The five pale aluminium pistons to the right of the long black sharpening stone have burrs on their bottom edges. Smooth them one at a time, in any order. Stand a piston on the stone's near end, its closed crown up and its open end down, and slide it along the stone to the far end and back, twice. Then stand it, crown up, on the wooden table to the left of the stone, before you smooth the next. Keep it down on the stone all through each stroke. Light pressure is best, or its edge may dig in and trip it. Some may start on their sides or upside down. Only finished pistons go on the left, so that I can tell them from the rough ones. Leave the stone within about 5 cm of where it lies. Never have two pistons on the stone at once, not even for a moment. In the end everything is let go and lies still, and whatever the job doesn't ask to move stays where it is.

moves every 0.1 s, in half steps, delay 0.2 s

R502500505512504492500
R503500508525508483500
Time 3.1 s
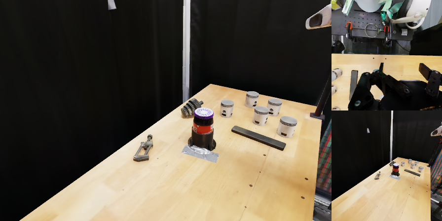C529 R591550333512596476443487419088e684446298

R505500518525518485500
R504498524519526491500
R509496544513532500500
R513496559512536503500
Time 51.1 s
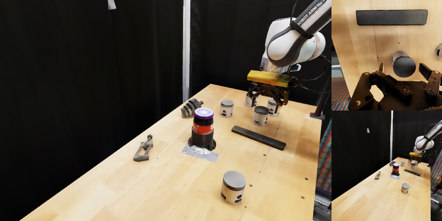C529 R600602430501600499425502567088e641462349

R494534519
R494532519
R494530519
R494526519504498502488
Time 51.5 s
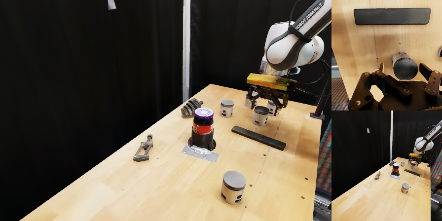C529 R600604429501600499425502567088e640464350

R494522519504498502489
R494520519504498502490
R492518518
R494518517
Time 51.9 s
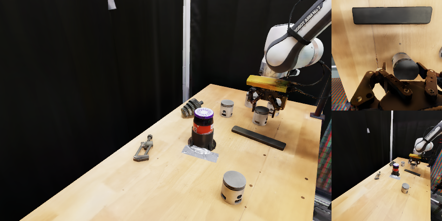C529 R600606430501600499425502567076e640464351

R493516515
R494512513
R495506511
R496500509
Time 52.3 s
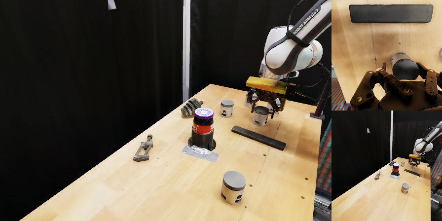C529 R600608431501600500425501566076e639465351

R498498505
R500496500499500502460
R500498496497500501460
R502498496498500499460
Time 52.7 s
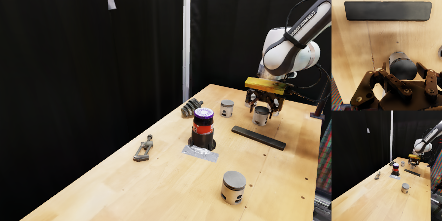C529 R599608432501600501425500566075e639466353

R502498496498500499460
R502498496498500499460
R502498496498500499460
R502498496498500499460
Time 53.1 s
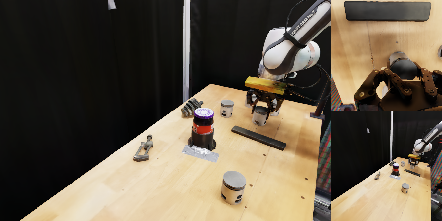C529 R599608432500600500425500566058e639466353

R502498496
R502498496
R502498496
R502498496
hold
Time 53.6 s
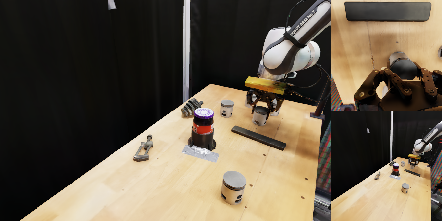C529 R599608432500600500425500566058e639466353

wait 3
R500488491
R500478485
R498454462
R495430443
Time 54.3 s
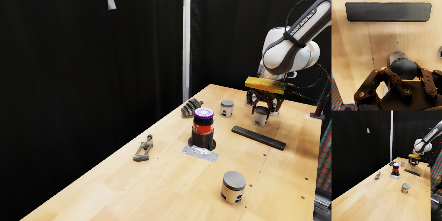C529 R599608432500600499425501566058e639466352

R493426418
R495430399
R501446402
R504462399
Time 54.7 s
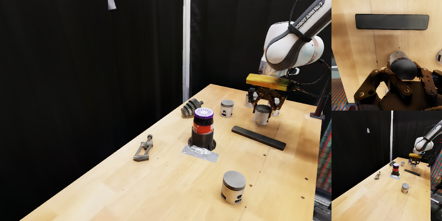C529 R597603426500600498424502565058e641462348

R506474400505504498490
R505482403506504501490
R500486403508504501490
R497486411510504502490
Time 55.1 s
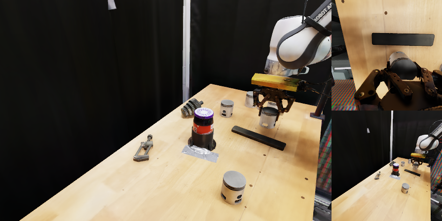C529 R597599411501600496424504565058e645456340

R497486428510504502490
R497494444511502505490
R498500457511502505490
R499504469509504504490
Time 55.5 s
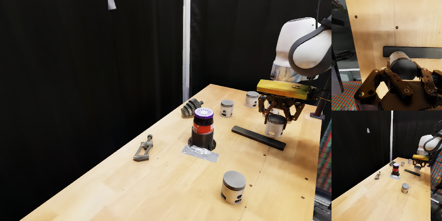C529 R596600398502600496424505565058e647453335

R498508479509504504490
R494508489509504504490
R494508495509504504490
R492510499509504504490
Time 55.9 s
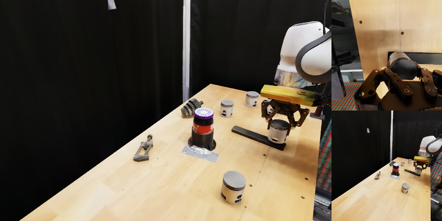C529 R597602393502600496424504565058e647453333

R490512502509504504490
R491514505507504503490
R489514504507504503490
R489512506507504503490
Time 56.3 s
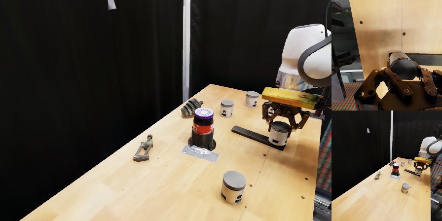C529 R598603392502600497424504565058e647453334

R488512508507504503490
R488508508507504503490
R488508508507504503490
R488508508507504503490
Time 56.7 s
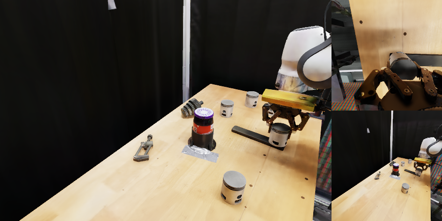C529 R598604392502600497424504565058e646453334

R488508508507504503490
R488508508507504503490
R488508508507502503490
R488508508507502503490
R488508508507502503490
R488508508505502502490
R486506507503502499490
R476504513
R469504521504502502490
R460502526
R455504530505502502490
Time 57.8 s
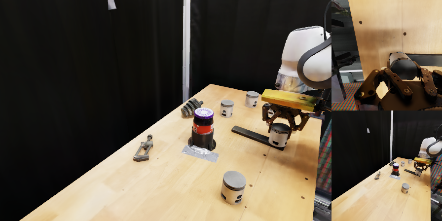C529 R598604392502600497424504565058e646453334

R455506530507502503490
R455510530507502503490
R457510531507502503490
R456512533505502502490
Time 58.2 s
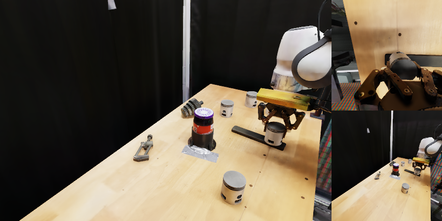C529 R594604394502600497424503565058e644454335

R456512535505502502490
R452512538505504502490
R449516540505504504490
R449516539505504504490
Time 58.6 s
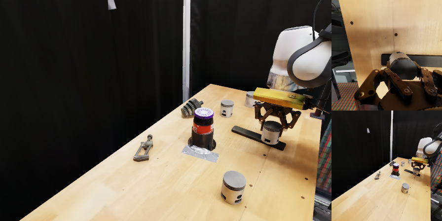C529 R592604396502600498424503565058e643455336

R449516540505502504490
R449516540505502502490
R450510541505502502490
R444510545505502502490e466528522
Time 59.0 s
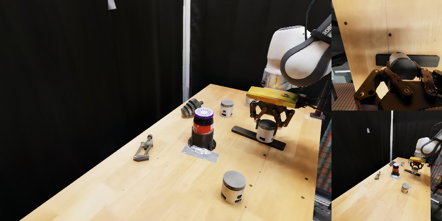C529 R589605399502600497424503565058e641457338

R439510551505502502490
R447514544
R450518541505504502490
R455520537
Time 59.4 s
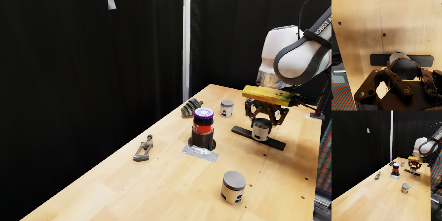C529 R585605402502600498424503565058e639458339

R454514538505504502490e469528519
R447512544505504502490
R444512545505502502490
R450514541
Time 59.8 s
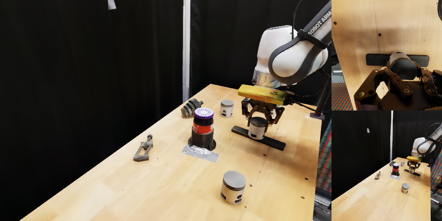C529 R583605404502600498424503565058e638459340

R451512539
R452516538
R451516539505504504490
R454520538505504504490
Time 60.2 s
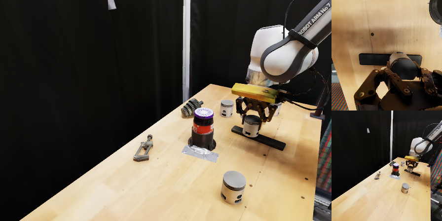C529 R578605408502600498424503565058e635462342

R449514540505504504490e469532521
R443512547505504504490
R450514543505504504490e469532521
R446516546505504504490
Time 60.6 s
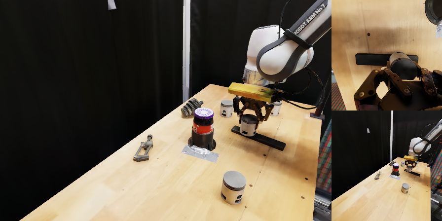C529 R577605409502600498424503565058e634463343

R450512541505504504490e469532519
R447514544505504504490
R453518540505502504490
R461516533
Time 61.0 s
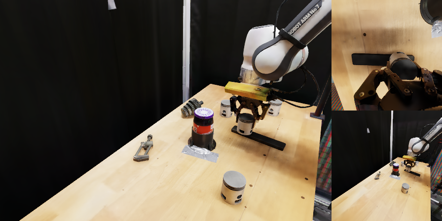C529 R574605412502600498424503565058e633464344

R468516527
R469518525505502502490
R471518524505502502490
R471516524505502502490
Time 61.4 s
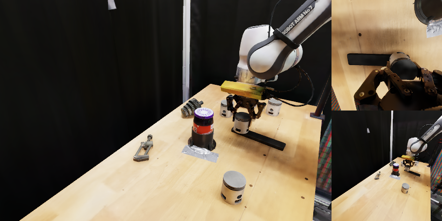C529 R572605413502600497424503565058e632466345

R500500500500500500490
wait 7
R509504495
R519506491501502498490
R531506481
R543506469
R553506461
R564508452
R569506446
R572510443
